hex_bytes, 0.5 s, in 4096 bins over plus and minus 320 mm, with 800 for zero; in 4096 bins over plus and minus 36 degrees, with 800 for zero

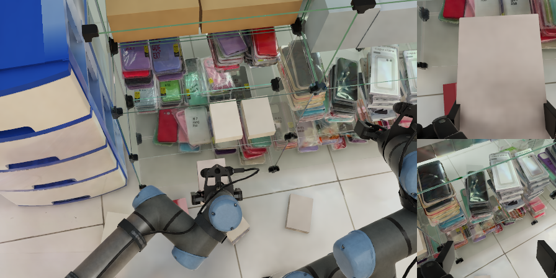R 442 863 395, 20 75 64, 95 0 -30, 88. L 61 1200 331, -5 90 42, 99 0 10, 80. Camera 1527, 3 92 39, 100 -4 0

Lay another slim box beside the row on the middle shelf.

800800800800800800000A1D75A74684581378734E
